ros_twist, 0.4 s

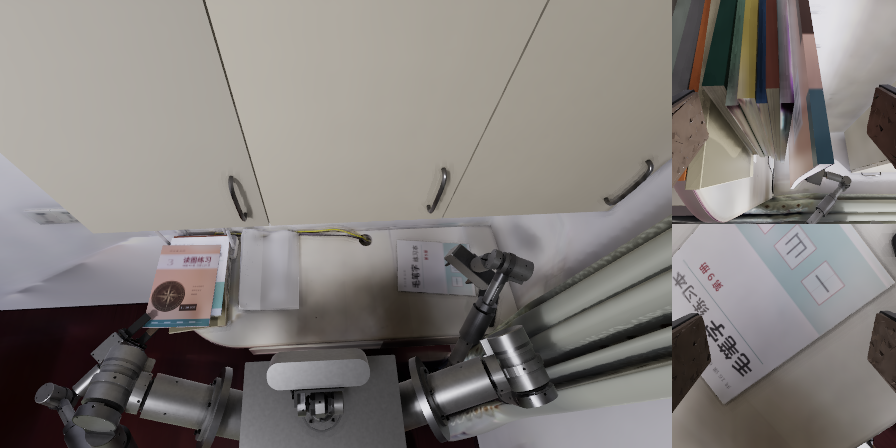R 369 -461 156, 29 -4 -96, -68 -71 -18, 78. L 264 554 98, 75 -66 0, 0 0 100, 78. Camera -97 -20 1296, 51 -3 -86, -5 -100 1

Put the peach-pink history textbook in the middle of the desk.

right_twist: {linear: {x: 0.000, y: 0.000, z: 0.000}, angular: {x: 0.00, y: 0.00, z: 0.00}}
right_gripper: {position: 0.077}
left_twist: {linear: {x: 0.002, y: -0.006, z: -0.002}, angular: {x: -0.02, y: -0.01, z: 0.00}}
left_gripper: {position: 0.000}
